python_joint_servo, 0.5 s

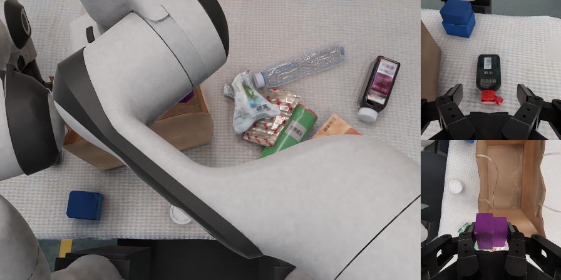R joints 55 -8 -13 -117 -3 104 -108, 370 71 360, -6 -7 -100, 96 28 -8, 40. L joints -7 30 25 -120 -5 104 149, 369 392 68, -66 -11 -74, -17 99 0, 76. Camera 144 -15 1010, 21 1 -98, 4 -100 0
right.servo_j([0.958, -0.144, -0.226, -2.047, -0.047, 1.806, -1.891])
right.gripper.move(0.040)
left.servo_j([-0.122, 0.516, 0.445, -2.087, -0.094, 1.822, 2.601])
left.gripper.move(0.076)

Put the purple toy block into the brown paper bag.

right.servo_j([0.958, -0.102, -0.228, -2.011, -0.033, 1.801, -1.906])
right.gripper.move(0.000)
